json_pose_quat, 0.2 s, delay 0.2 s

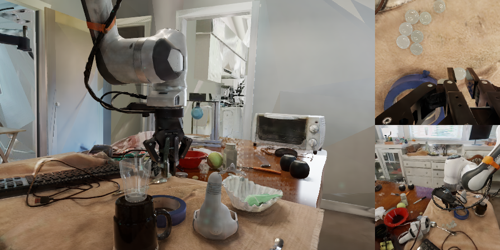R 552 108 78, 2 0 -100, 99 -16 2, 16. Camera 159 -368 262, 69 72 -10, 73 -69 4
{"arm": {"position": [0.552, 0.108, 0.078], "rotation": [0.005, 0.763, 0.647, 0.008], "gripper": 0.016}}

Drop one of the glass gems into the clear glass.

{"arm": {"position": [0.492, 0.068, 0.162], "rotation": [0.018, 0.723, 0.690, -0.018], "gripper": 0.000}}
